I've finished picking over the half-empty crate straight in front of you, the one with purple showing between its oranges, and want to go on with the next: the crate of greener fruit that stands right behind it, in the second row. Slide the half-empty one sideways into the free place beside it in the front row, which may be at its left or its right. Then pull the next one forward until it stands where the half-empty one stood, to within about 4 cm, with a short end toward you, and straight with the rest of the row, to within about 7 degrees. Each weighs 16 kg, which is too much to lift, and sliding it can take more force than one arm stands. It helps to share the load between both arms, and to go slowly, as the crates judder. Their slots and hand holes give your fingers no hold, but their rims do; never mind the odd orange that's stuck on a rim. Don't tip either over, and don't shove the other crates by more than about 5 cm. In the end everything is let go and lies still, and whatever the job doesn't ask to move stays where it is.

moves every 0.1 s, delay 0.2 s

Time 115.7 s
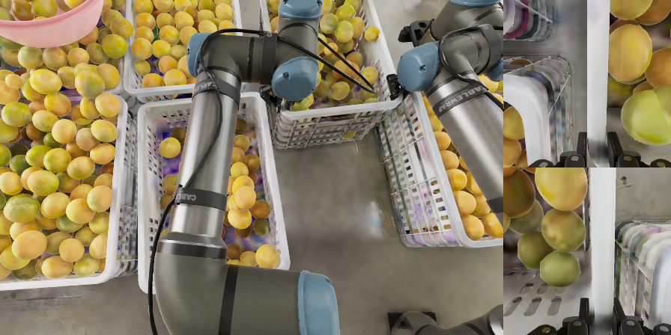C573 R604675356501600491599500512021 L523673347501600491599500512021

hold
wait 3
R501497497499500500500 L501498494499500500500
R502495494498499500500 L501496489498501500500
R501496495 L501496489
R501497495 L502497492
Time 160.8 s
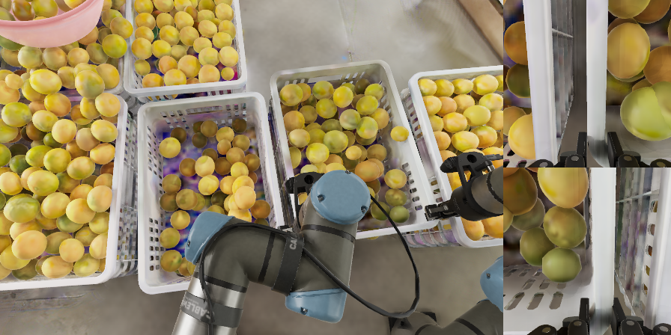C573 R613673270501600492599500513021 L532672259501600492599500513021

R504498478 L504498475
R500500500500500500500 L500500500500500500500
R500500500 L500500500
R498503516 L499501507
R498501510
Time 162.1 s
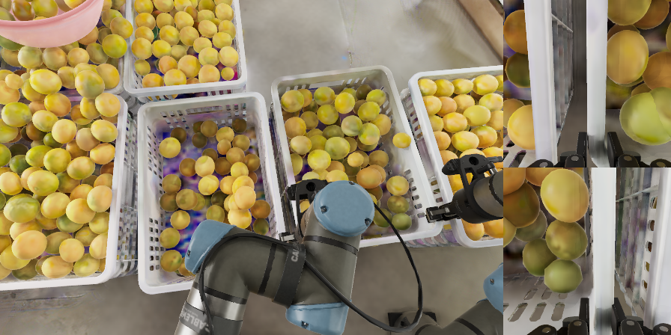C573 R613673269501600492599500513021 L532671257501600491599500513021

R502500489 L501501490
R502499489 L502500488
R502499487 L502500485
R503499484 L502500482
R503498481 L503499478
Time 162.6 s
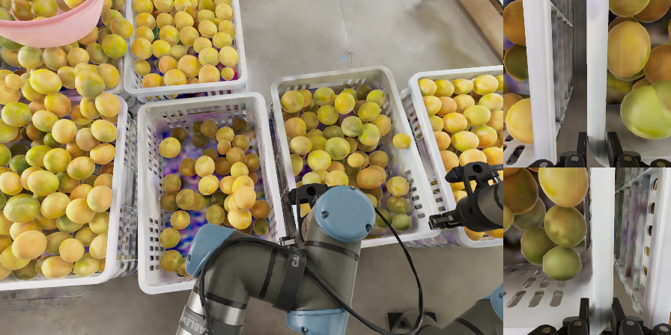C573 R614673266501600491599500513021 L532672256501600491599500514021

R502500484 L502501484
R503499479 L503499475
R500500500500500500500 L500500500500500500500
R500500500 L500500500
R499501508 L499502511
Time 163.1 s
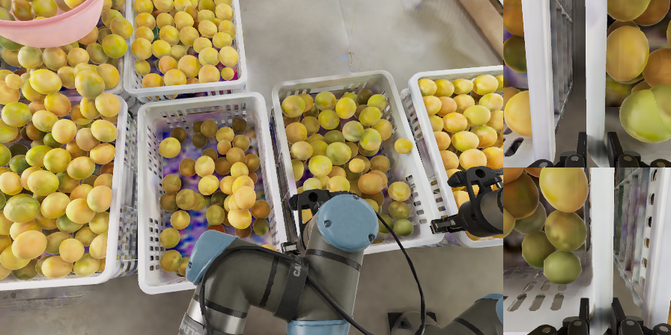C573 R614672262501600492599500513021 L533672251501600491599500514021

R499499505 L498501507
L499502504
hold
hold
hold
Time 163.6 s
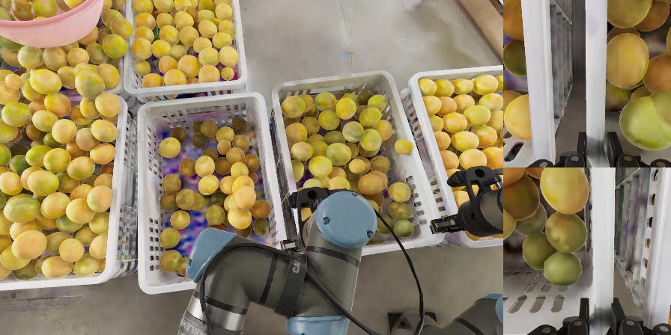C573 R614672264501600492599500513021 L533672254501600492599500514021

hold
R501501498 L500500495
R502503496499500500500 L500500492498500500500
R502505494 L500500489
R502505494498500499500 L500501491
R501502493 L501500492
R501499493 L501500493
R501498494 L501500492
R501500492 L502501490
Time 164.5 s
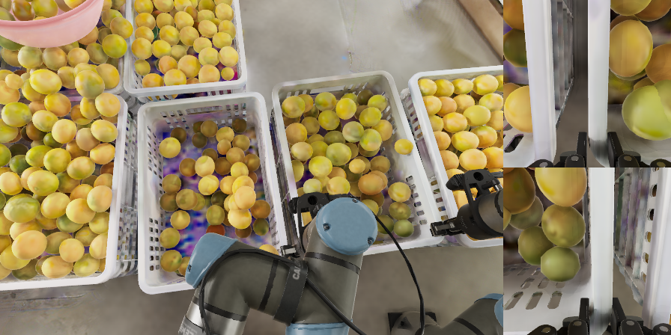C573 R614673262502600490599499513021 L532672251501600491599500514021

R501501490 L502500488
R500500500 L500500500500500500500
R500500500500500500500 L500500500
R500500502 L499502507
R499500502 L499502510
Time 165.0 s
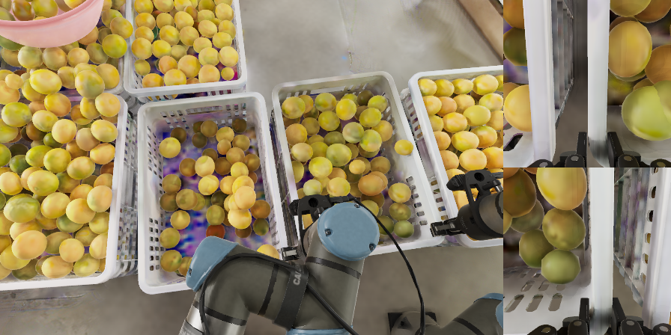C573 R615673263502600490599499513021 L533673251501600492599500514021

R500502503 L499501509
L500500505
hold
hold
R500500498 L500498497499500500500
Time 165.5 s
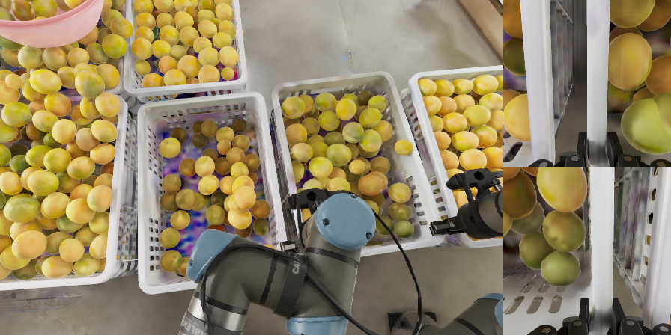C573 R614673263502600492599499513021 L532673253501600491599500514021

R500499496499500500500 L501497494
R501499495498500500500 L501496491498501499500
R501500495 L501497491
R500500498 L501499494
R500501496 L501500495
R500501494 L501500495
R501500493 L501500494
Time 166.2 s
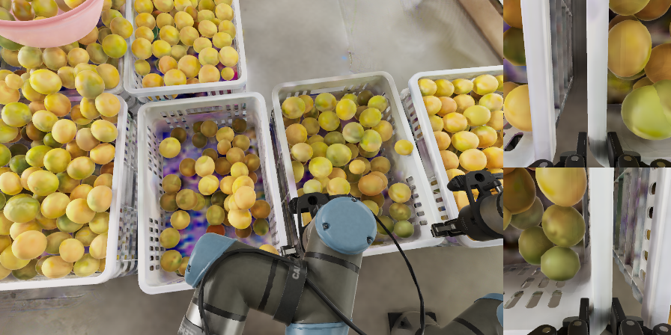C573 R615673262502600490599499513021 L533672250502599490599500513021

R501501491 L501501492
R501500490 L501501491
R501499487 L501501489
R500500500500500500500 L500500500500500500500
R500500500 L500500500
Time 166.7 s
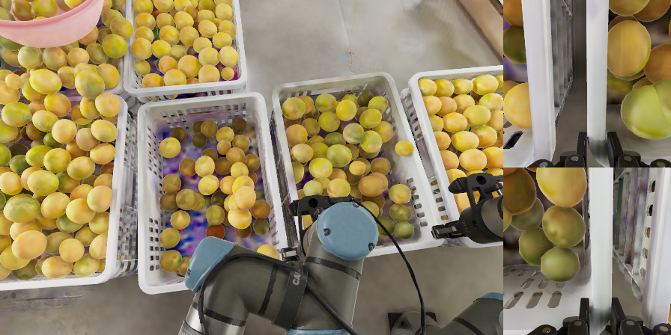C573 R615673261502600492599499513020 L533672250502600491599500514021

R500503507
R499503510
R498502509
R499501505
hold
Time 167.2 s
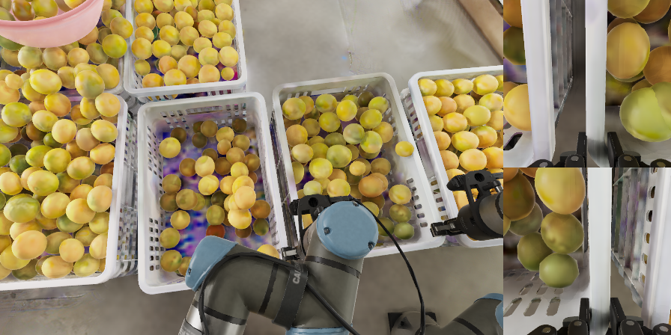C573 R614674263502600492599499513020 L533672250502600491599500514021

hold
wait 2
R499499500500500500510 L500500500500500500510
R497499500500500500510 L499500500500500500510
R498489499500500500512 L499490500500500500514
R499479499 L499479500500500500505
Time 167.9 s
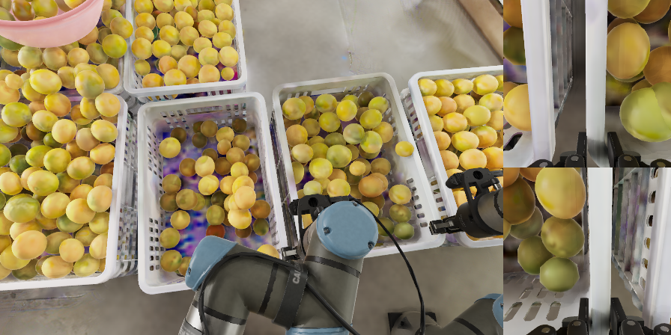C573 R614674264502600492599499513031 L533672250502600491599500514030

R500466500500500500506 L500465500500500500507
R500461500 L500459500
R500459508500500500515 L500458509500500500515
R501461516500500500513 L500460517500500500512
R501462523500500500528 L500462524500500500530
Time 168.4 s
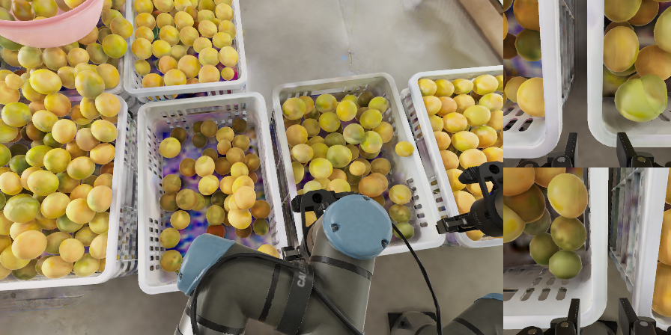C573 R614660264502600492599499513038 L533659250502600491599500514038

R502463523500500500518 L500462523500500500519
R501467521500500500536 L500466521500500500538
R501472518499500500524 L500471518500500500525
R501484510499500499520 L500483510500500500520
R501493504500500499508 L500493504500500500508
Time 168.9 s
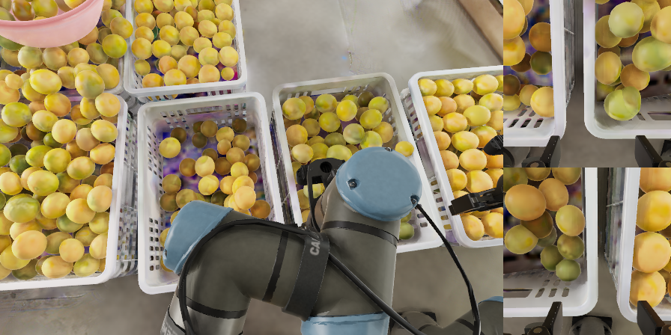C573 R614645274501600492599500513079 L533643260502600491599499514080

hold
hold
hold
hold
hold
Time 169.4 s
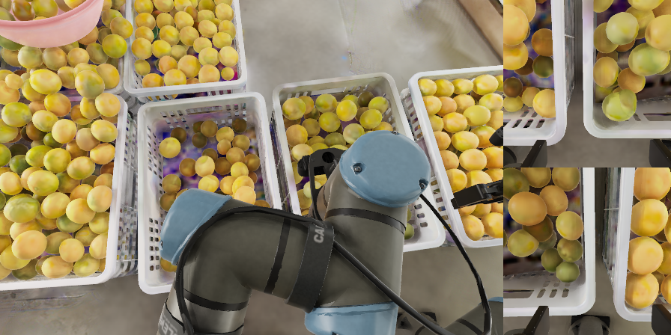C573 R614643275502600492599499513087 L533641261502600490599499514088

hold
hold
hold
hold
hold
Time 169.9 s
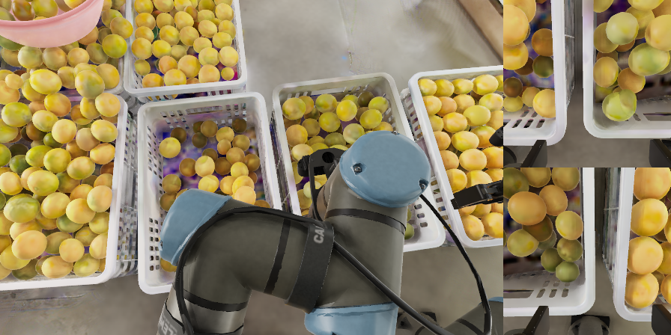C573 R614643275502600492599499513087 L533641261502600491599499514088

hold
hold
hold
hold
hold
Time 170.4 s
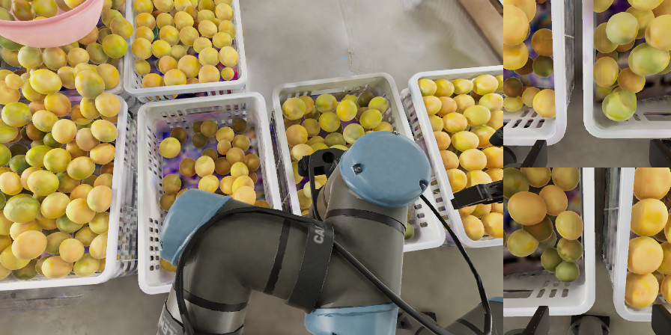C573 R614643275502600492599499513087 L533641261502600491599499514088

done
